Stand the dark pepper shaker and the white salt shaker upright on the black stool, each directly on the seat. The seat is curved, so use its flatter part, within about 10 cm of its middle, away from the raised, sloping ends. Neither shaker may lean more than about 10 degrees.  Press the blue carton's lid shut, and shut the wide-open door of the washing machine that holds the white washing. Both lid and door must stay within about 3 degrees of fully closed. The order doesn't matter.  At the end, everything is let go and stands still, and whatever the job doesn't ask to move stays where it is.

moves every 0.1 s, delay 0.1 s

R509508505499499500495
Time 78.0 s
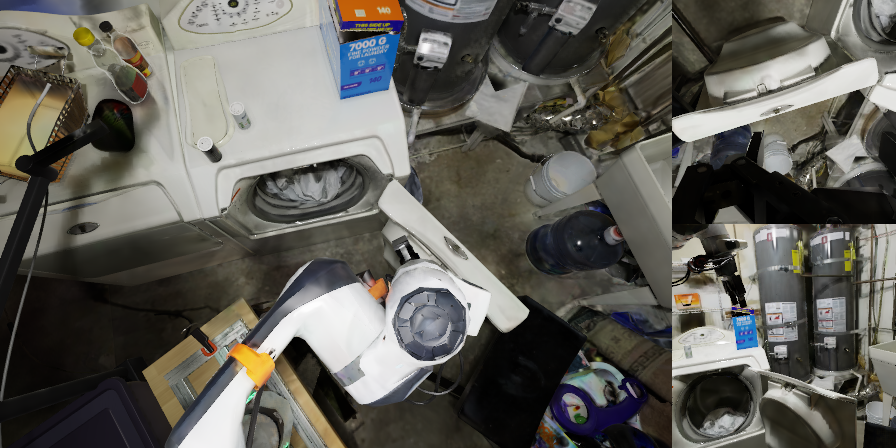C576 R537670268519595523456487589084e440589172

R518515510499498500495
R535529520498497500486
R549539528497495500490
R564549535496494501480
R574556541495493501488
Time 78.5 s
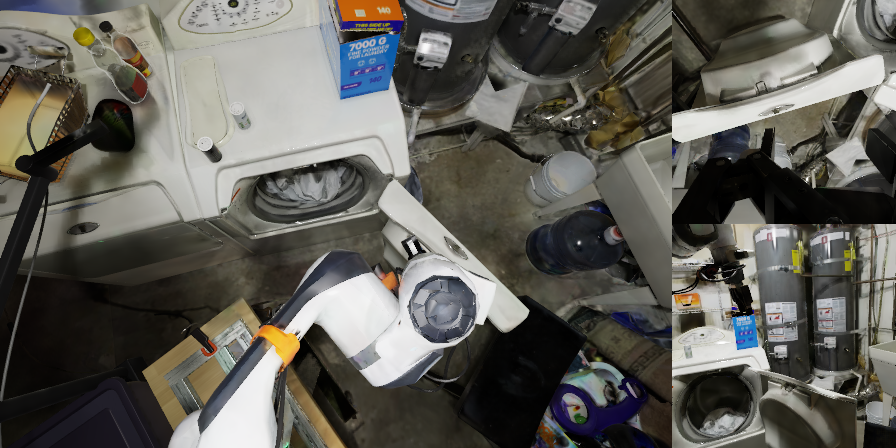C576 R545680273518596522454488588067e450589180

R579559544494492501478
R582560546494492501488
R582560547495492500477
R582559547495492500486
R582558547495492499477
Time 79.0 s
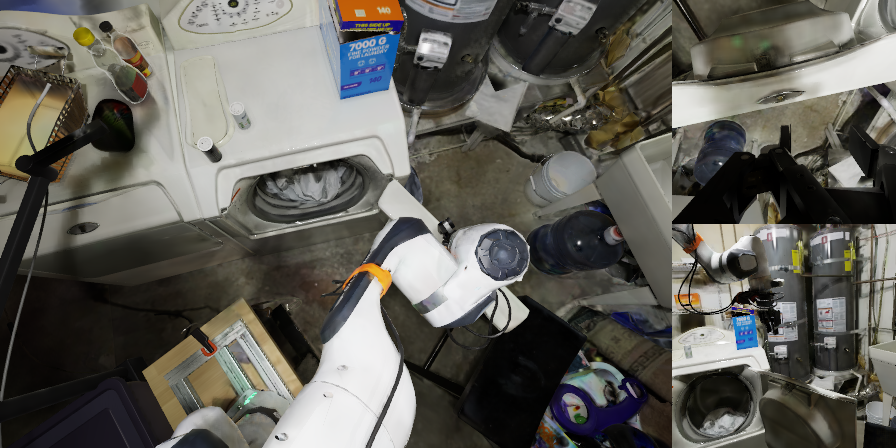C576 R570702287515597517447493585038e478597201

R582558547495492499484
R579560545495492499478
R575563542495492500484
R567568536495492500485
R560571532495493500492
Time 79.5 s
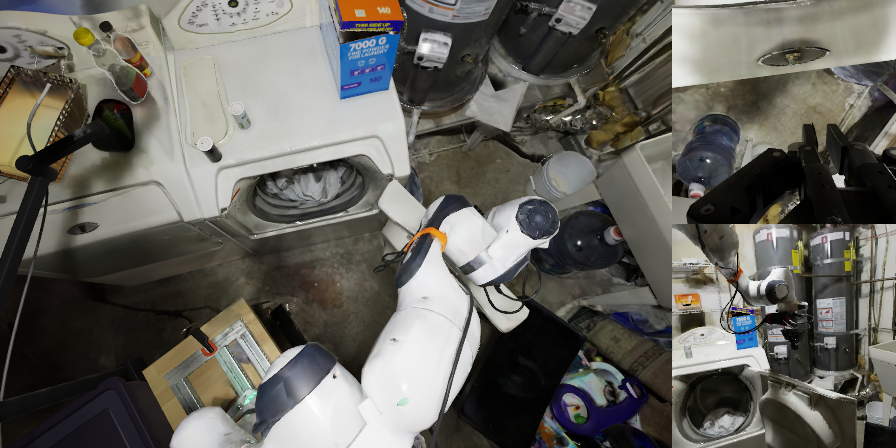C576 R593726301513598514440496580010e501618217

R547575523495494500490
R536577516495495500500
R521577507496497500500
R511575501497497499500
R501566494497498498500
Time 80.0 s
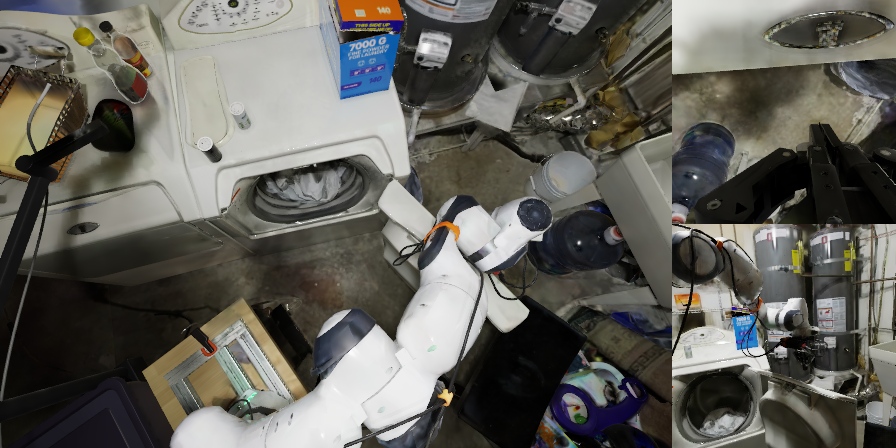C576 R602756305509599510438497578000e513642226

R494558488498498498500
R486537482499498497500
R479519476499499497500
R471503469499498497500
R464493463499499497500
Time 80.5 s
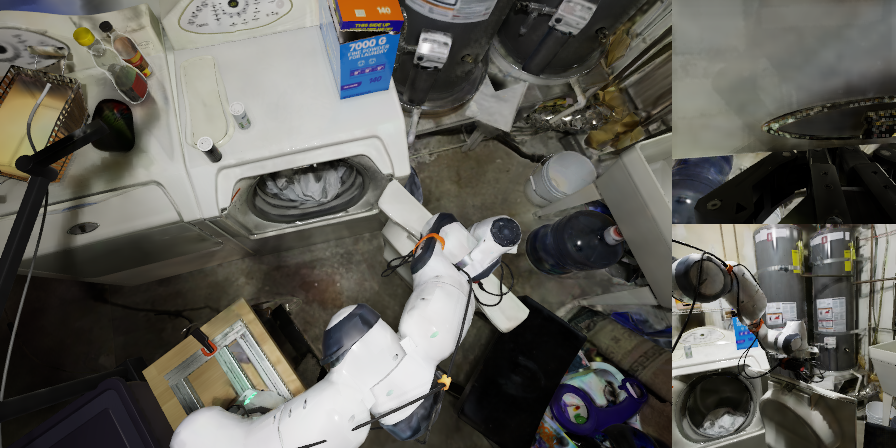C576 R597775301511599512437498578000e515648227

R451489455498499498500
R442489450499499498500
R431489447499498497500
R422489446499497497500
R413489447499496497500
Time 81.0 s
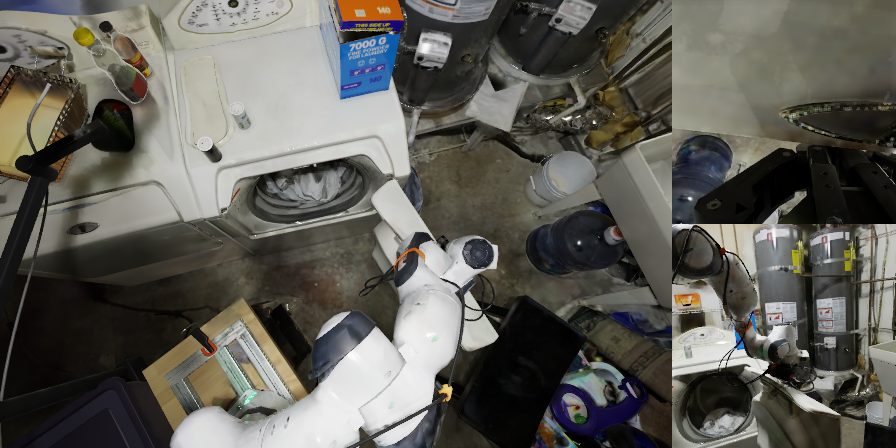C576 R582774290515598515436498577000e510635224

R407489450499495498500
R403489458499493497500
R401488465499491497500
R402488476500489497500
R403488484501487497500
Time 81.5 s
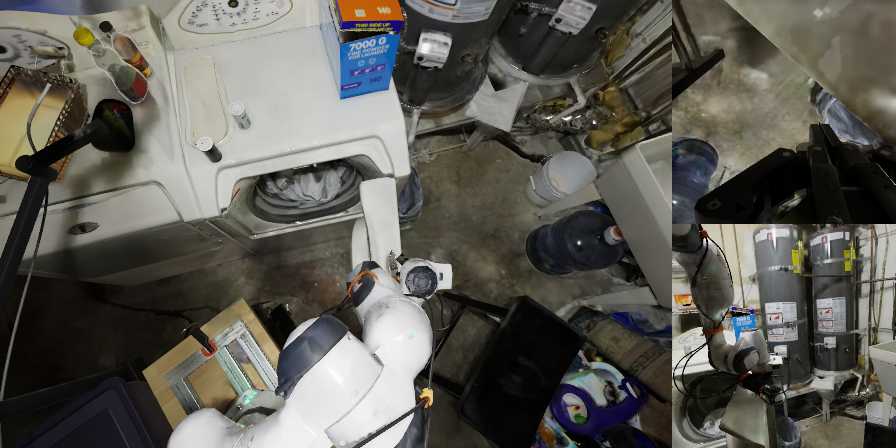C576 R551774280517597519429499570000e500622225

R406488494502485497500
R410488501502484497500
R414488511503483497500
R418489518503482496500
R424489526503482496500
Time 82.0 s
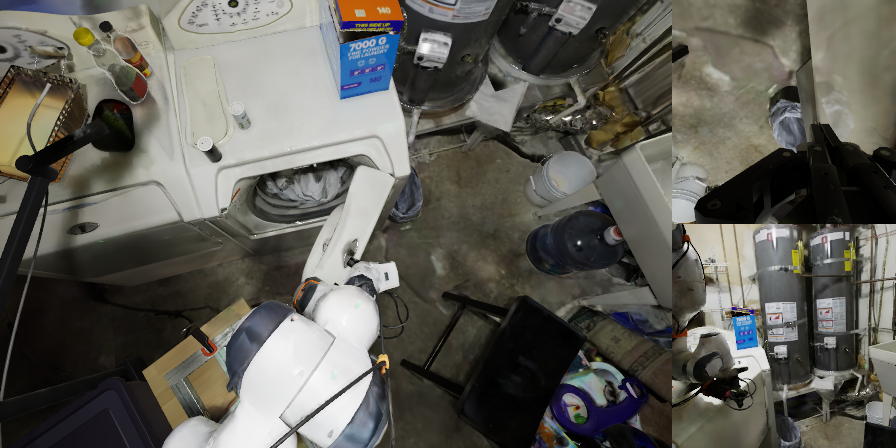C576 R516774283514596526415499553000e486617231

R428490532503482496500
R437491537504483496500
R444492539504483497500
R453494540504485497500
R462496543504486497500
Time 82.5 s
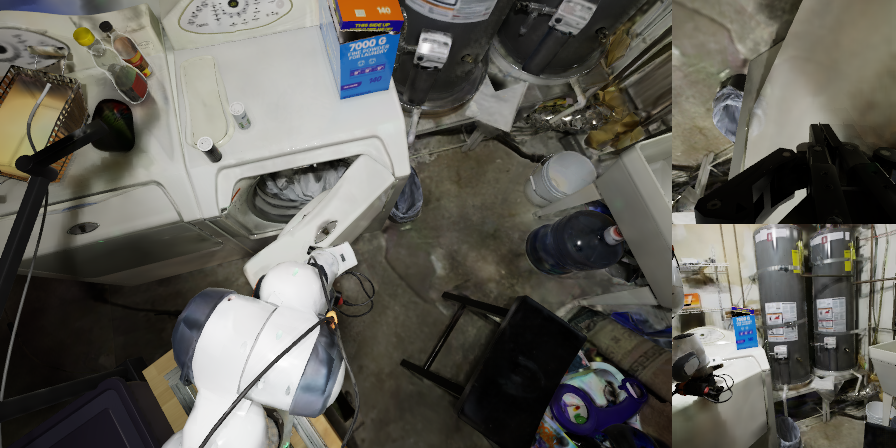C576 R490772296510594533406498533000e473617238

R469497546504488497500
R472499548503489497500
R474501548503491498500
R476502547502492498500
R480502544502493498500
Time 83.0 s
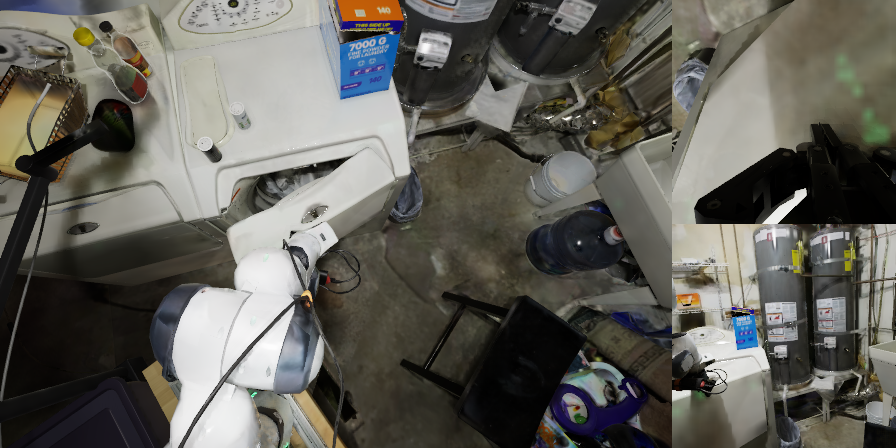C576 R479771311507592538402499521000e466620242

R483502542502494498500
R486502538501495498500
R488503535501496499500
R490502532500496499500
R492502530500497499500
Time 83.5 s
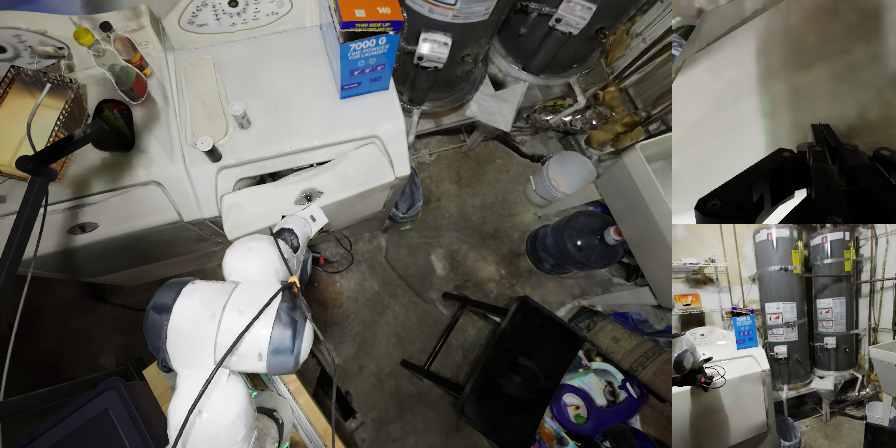C576 R473771323505591541401499515000e463623245

R493502529500497499500
R493502528500497499500
R493502528501497499500
R493502527501497499500
R494502521
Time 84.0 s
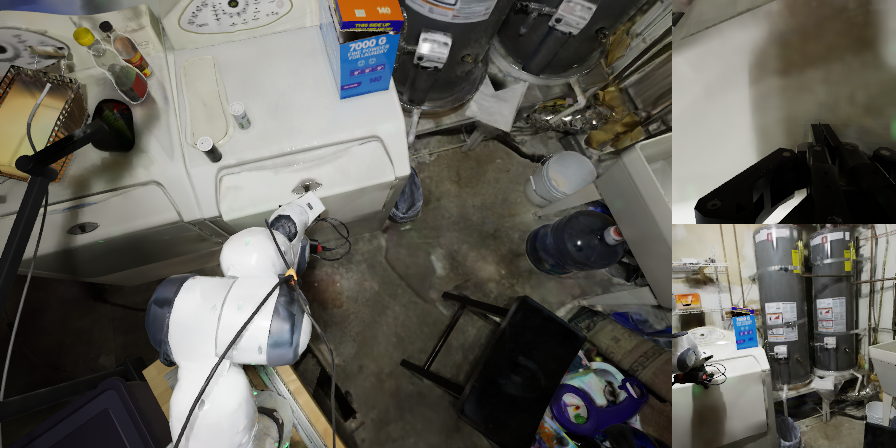C576 R471771331504591542401499513000e462625247

R496502514
R497500513
R497498513
R497498513
R497498513
R497498513
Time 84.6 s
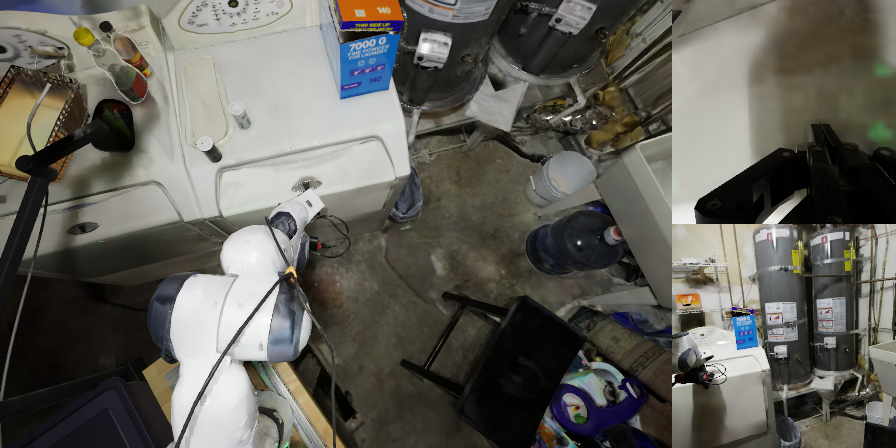C576 R470772332504591541401499512000e462626248

R496498513
R499489503
R501480493504500499500
R506459482506500499500
R511438471509500498500
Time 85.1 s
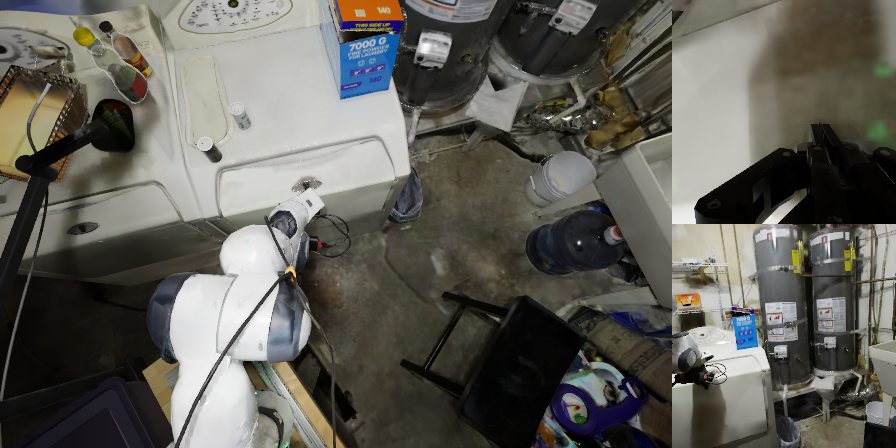C576 R471771332504590542401500511000e462623245

R517415480510501498500
R520402488510502498500
R521396500510502498500
R519397507509501499500
R517402509508501499500
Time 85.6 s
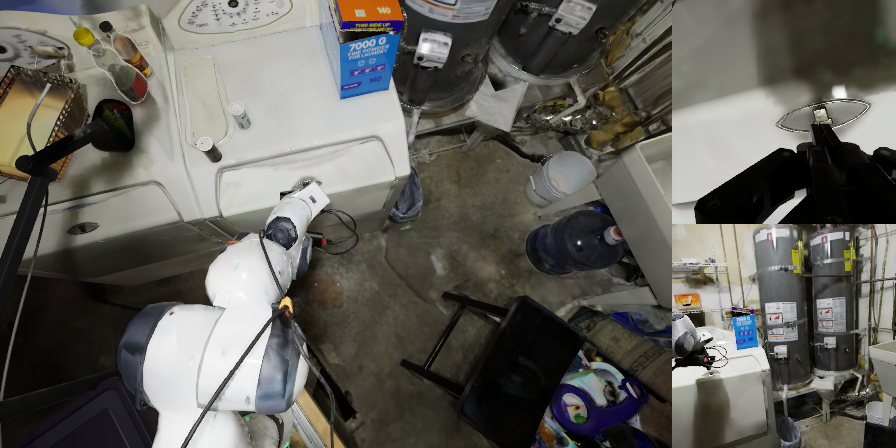C576 R477739337508582557401500514000e462610233

R518406511508501498500
R518409513508502498500
R517411517508503498500
R518412520508503499500
R519412523508503499500
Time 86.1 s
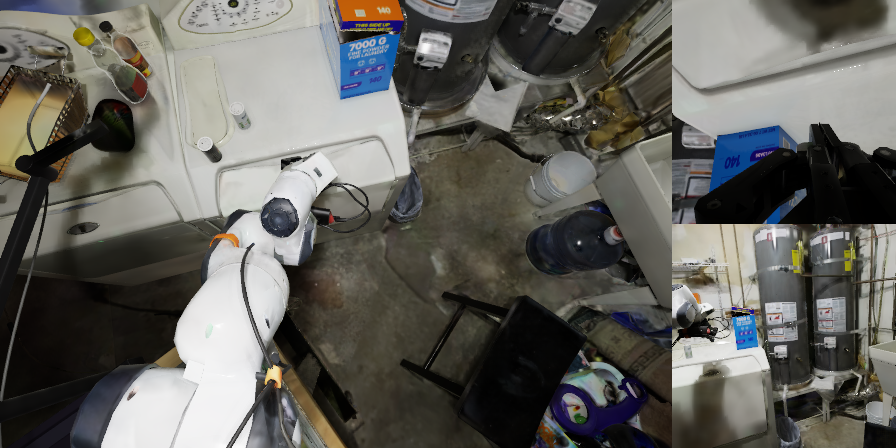C576 R484703348511572568401500516000e462599218

R522414527508503499500
R524417531508504498500
R524422539508504498500
R524427546509503498500
R526437557509503498500
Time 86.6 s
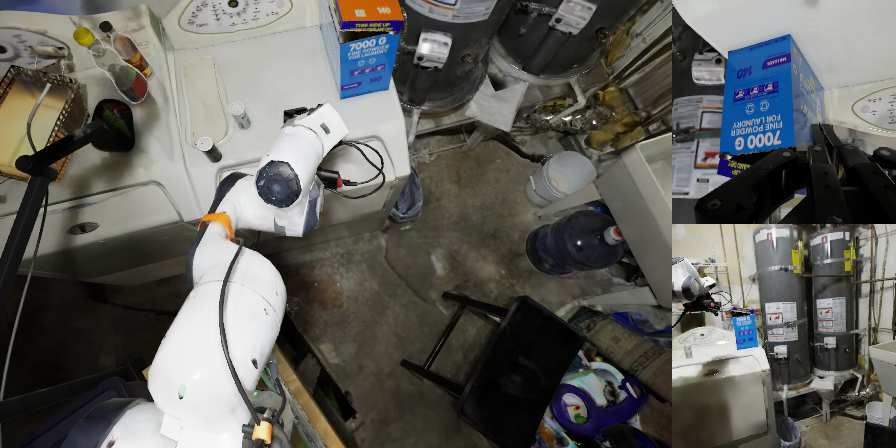C576 R490669363515562577402500520000e462597214

R528447568509503498500
R531465582508502498500
R532479593508502498500
R533492601508501498500
R532499603507501497500
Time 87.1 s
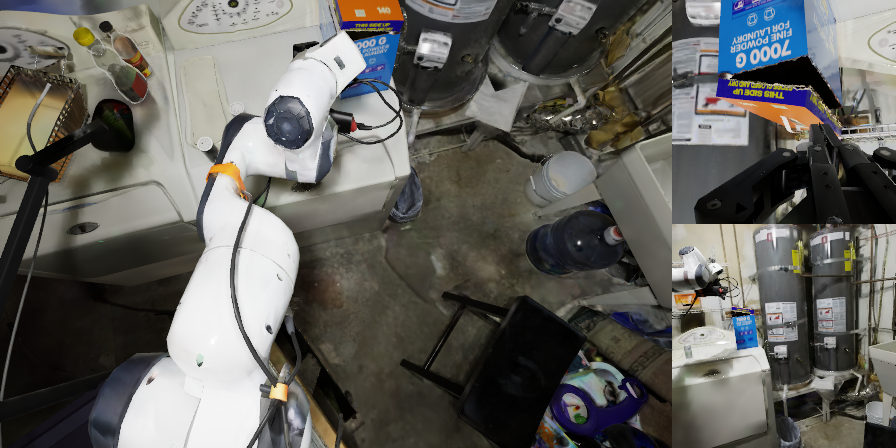C576 R498651389517553583402499521000e466606226

R526503580506501497500
R525504573506501496500
R524505567505501496500
R519517549502501497500
R515527533501501497500
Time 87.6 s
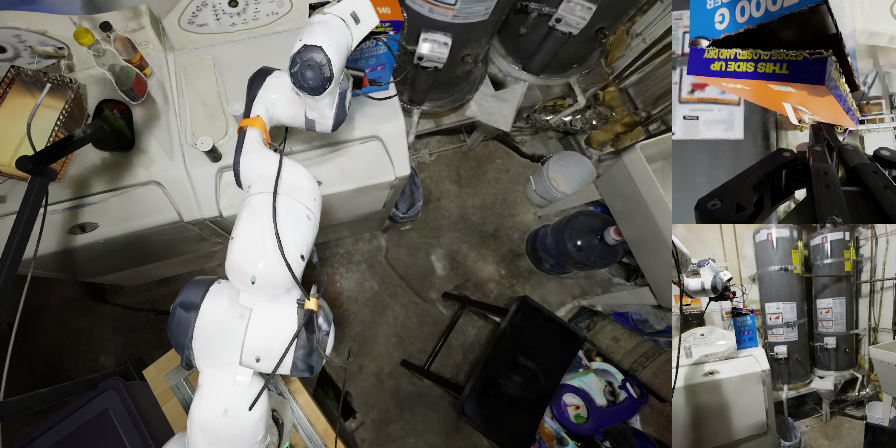C576 R504657413517549585402497521000e470627246

R511531519501501497500
R509532509499501497500
R507528504499501496500
R506524501500501496500
R506524500500501496500
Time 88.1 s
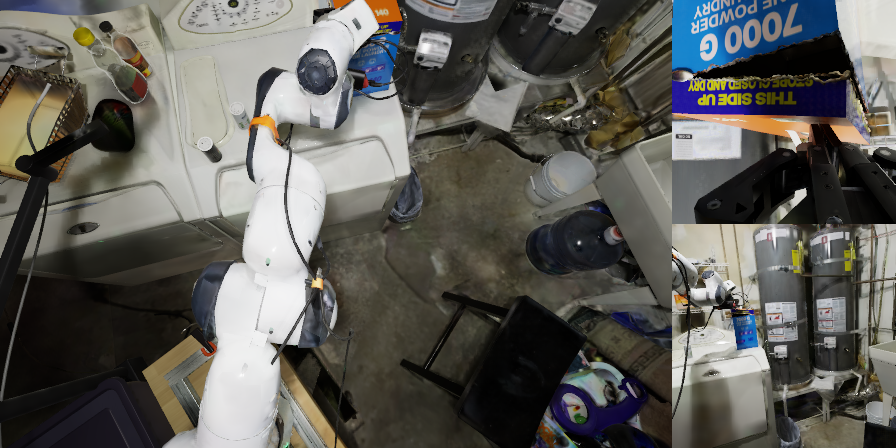C576 R504669418517550585402497521000e471639253

R505525499500501497500
R505526497
R506526496
R506521495
R506521494497502499500
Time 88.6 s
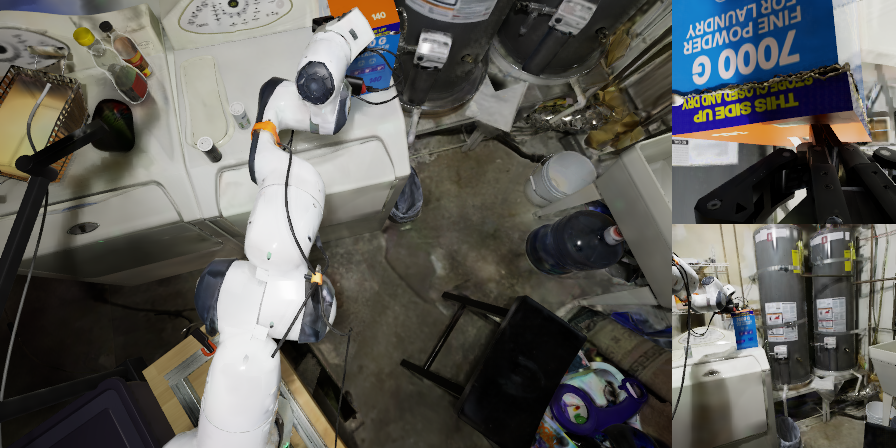C576 R503673419517548586402498521000e471642254

R506521494496502499500
R506521494496502499500
R506521494496502499500
R506521494496502499500
R506521494496502500500
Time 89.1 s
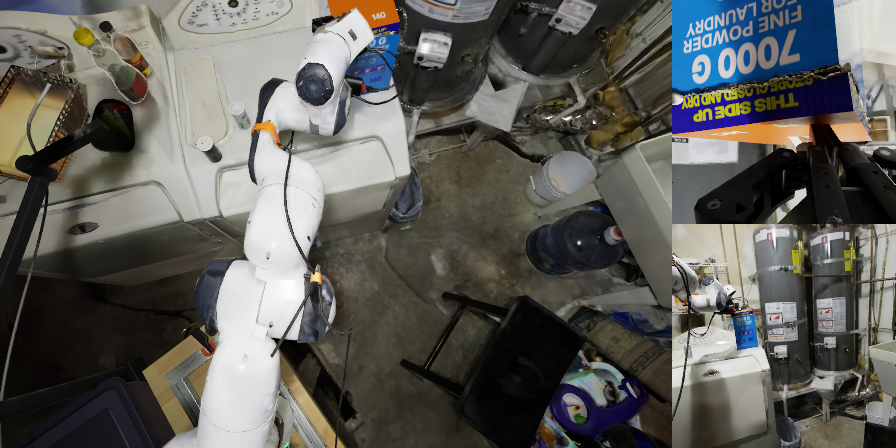C576 R503673419518548586402499521000e471641253

R506521494496502500500
R505509490496502500500
R505496487496502500500
R500489466494502500514
R495482445492501500506
R486489420489501501512
R479500400487501502500
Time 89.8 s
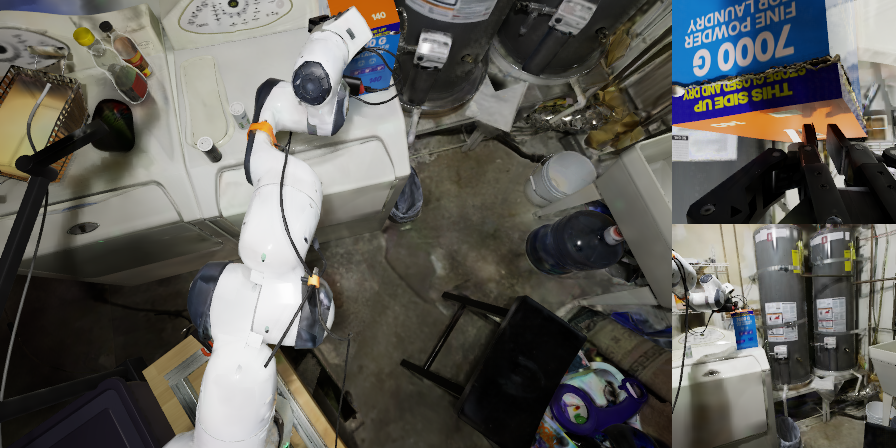C576 R501667414517549586402499520008e469632249

R462526398483500502518
R446562397478499503511
R430592411476498504518
R423592428478497504509
R424572447482497503517
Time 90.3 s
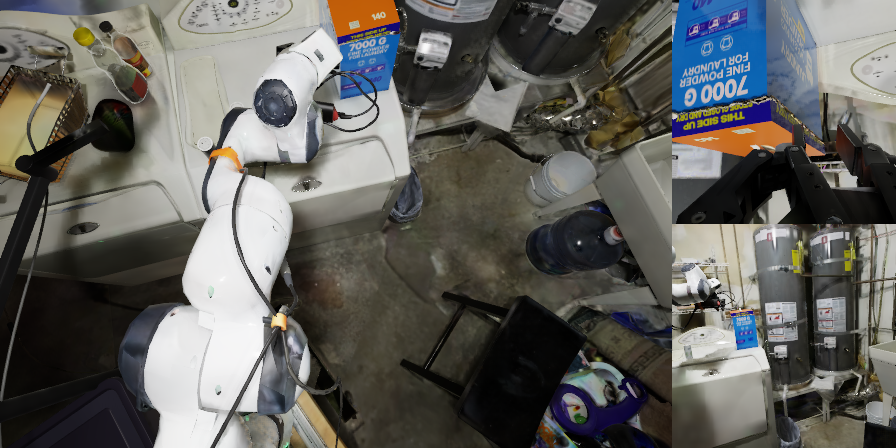C576 R479677392512563577401499516035e461612236

R428556458485497501509
R431549464486497500517
R433547467486497500509
R434547470486497500517
R436547473487498500509
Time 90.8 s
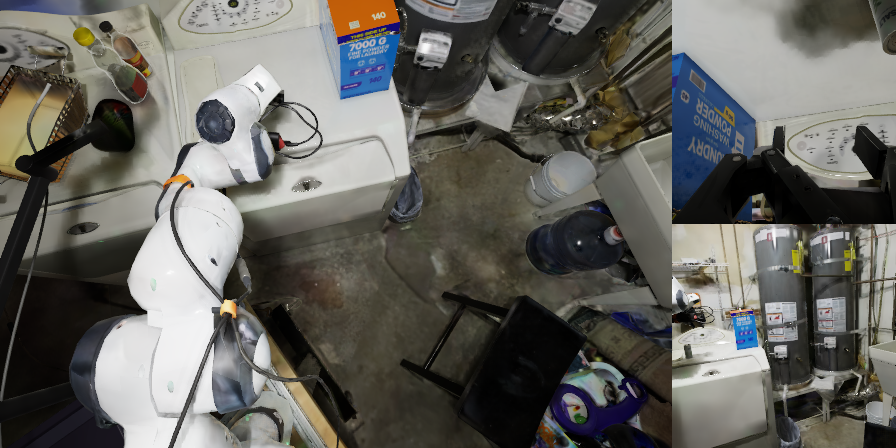C576 R446697382504576565400498508054e449611235

R444545477488498499515
R452542481490498499507
R468533486492499498508
R481525491494500498500
R495514496496502498500
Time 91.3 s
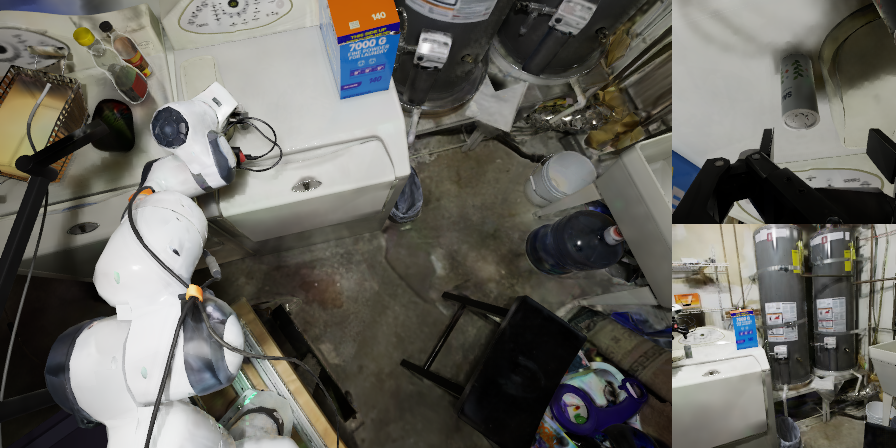C576 R423711376500583556400498502071e442613237

R505507499498502498500
R510504499499502498500
R511503499499502498500
R512503498499502498500
R511503498499502498500
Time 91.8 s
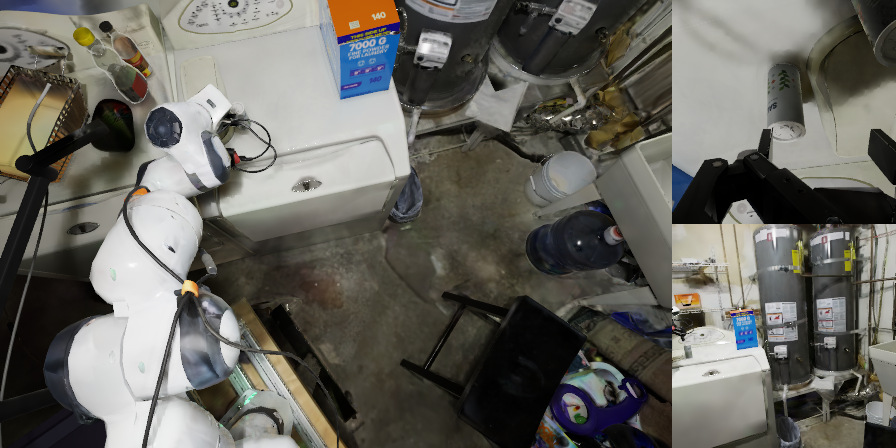C576 R421712376500583555400498502071e441614238

R510503498499502498500
R506502499
R503501499
hold
hold
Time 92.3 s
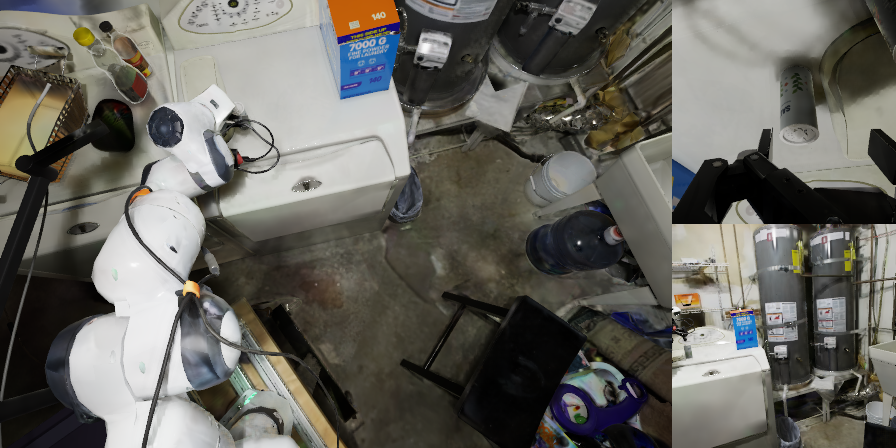C576 R424713376502584554400500504071e441615238

hold
R504507508
R508513517
R510527527
R509538535
R505543536
R501542535
